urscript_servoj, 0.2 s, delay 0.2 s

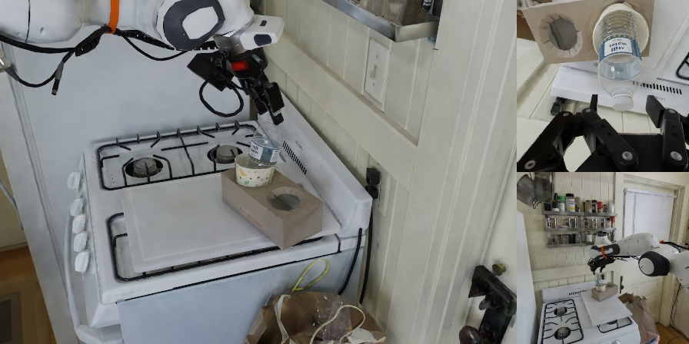R joints 3 40 -10 -65 0 124 3, 829 -77 257, 34 -13 -93, 14 99 -9, 61. Camera 202 -880 779, 50 67 -55, 81 -59 1
servoj([0.0501, 0.6927, -0.1812, -1.1299, 0.0081, 2.1648, 0.0448])
rq_move(75)

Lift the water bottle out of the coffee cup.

servoj([0.0372, 0.7162, -0.1679, -1.1218, 0.0214, 2.2053, 0.0245])
rq_move(74)
